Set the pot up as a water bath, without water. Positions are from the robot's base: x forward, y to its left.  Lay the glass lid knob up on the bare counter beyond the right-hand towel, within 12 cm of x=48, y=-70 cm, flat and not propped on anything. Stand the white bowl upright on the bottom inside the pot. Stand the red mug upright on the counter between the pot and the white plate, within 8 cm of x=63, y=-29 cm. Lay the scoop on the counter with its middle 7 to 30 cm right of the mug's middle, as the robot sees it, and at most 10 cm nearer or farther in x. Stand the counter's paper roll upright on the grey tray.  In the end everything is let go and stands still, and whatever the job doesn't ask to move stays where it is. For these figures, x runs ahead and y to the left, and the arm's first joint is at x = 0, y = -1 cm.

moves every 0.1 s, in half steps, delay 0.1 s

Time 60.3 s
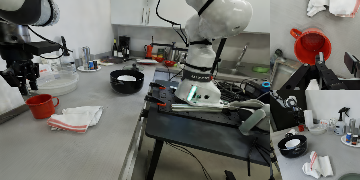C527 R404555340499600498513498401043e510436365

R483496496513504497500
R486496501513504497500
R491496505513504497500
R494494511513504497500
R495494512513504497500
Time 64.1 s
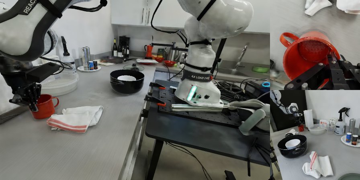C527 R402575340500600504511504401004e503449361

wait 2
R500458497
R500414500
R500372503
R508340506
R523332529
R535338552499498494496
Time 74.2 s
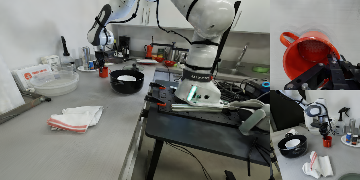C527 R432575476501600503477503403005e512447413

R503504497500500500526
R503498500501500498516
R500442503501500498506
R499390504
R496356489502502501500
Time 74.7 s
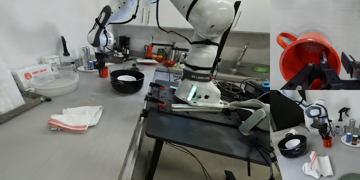C527 R431576476500600503477503403032e512447413

R500338472
R504372441502502501500
R506414417503504505500
R509456398504508508500
R504482394505510509500
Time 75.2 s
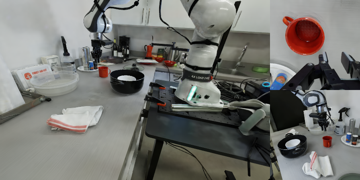C527 R426554471494600504478502403032e517435408

R503492393505510512500
R500490396504510514500
R499486398504510514500
R499482398503510515500
R497480399503510515500
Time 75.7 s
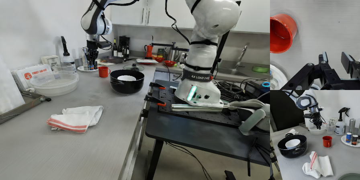C527 R422555453485599508475504403032e518429400

R496482398503510515500
R496482398503512515500
R495484400503512515500
R496484401504510517500
R497484407504510517500
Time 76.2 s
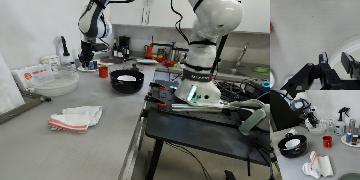C527 R417555434475596510472503404032e519426392

R497484409506510515500
R497484412504510514500
R494482412506510515500
R493482411506510515500
R492484413506508515500
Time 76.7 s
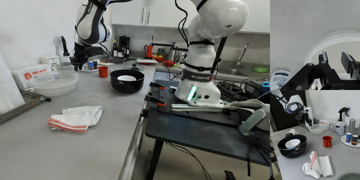C527 R412554416464592514468502405032e519425382

R490486411506508515500
R488490415506508515500
R486494416506510515500
R482500418504510517500
R477506418506510518500
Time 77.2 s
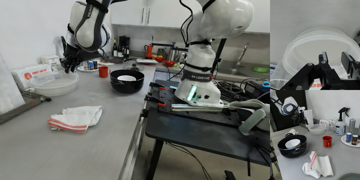C527 R409553398456588517466501406032e518425368

R473518423506510518500
R468526429506510518500
R461542437504508514500
R454552446502508510500
R448556462502506507500
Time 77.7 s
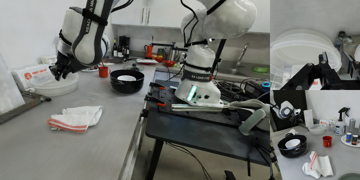C527 R406558381449583520464500407032e516432354

R449554476502506504500
R453548482502506504500
R463532488499506504500
R467526486499506504500
R471520484
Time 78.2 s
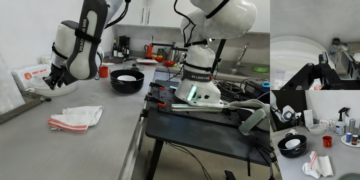C527 R400568377448583522463501407032e511442348

R473518486
R476516485
R477516487
R479514488
R480512489
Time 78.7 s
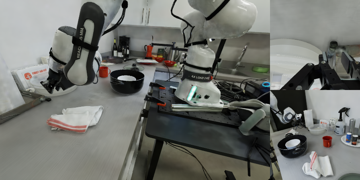C527 R398572375448582522463502407032e509447346

R480512489
R482508490
R485502493
R487498494
R489496494
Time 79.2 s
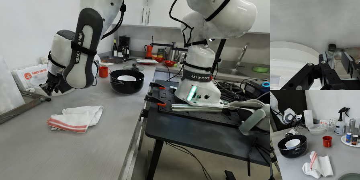C527 R397574375448582523463502407032e508450345

R489494494
R489494494
R491496495
R495498496
hold
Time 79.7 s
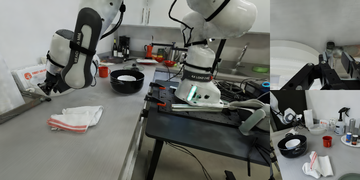C527 R395574374447582522461500408032e508450345

hold
hold
hold
hold
hold
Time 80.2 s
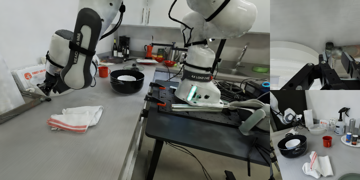C527 R395574373447582522461500408032e508450345

R500498503
R500498503
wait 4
R489518504
R479534506
R478534508
R474540510
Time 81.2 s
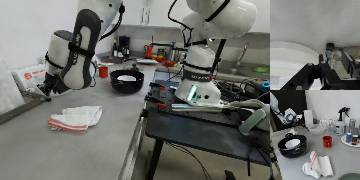C527 R394575374448582523461501408032e507452345

R471542510
R475534505
R475532502
R477530502
R479528501
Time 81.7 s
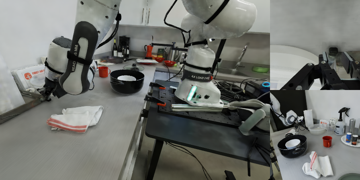C527 R391581376448582524461502408032e504458345

R483522502
R483520502
R483520502
R483522502
R484522500
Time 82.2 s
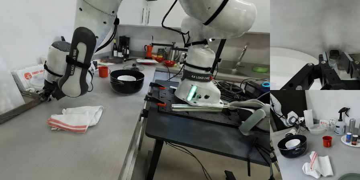C527 R389584377448582524461502408032e503461346

R487518500
R490514500
R491510498
R494508498
R494506498
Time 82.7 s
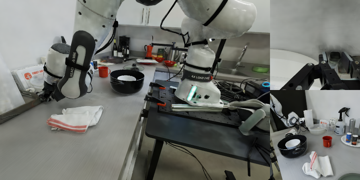C527 R388585377447582524461502408032e502463347

R496506499
R496506499
R497504500
hold
hold
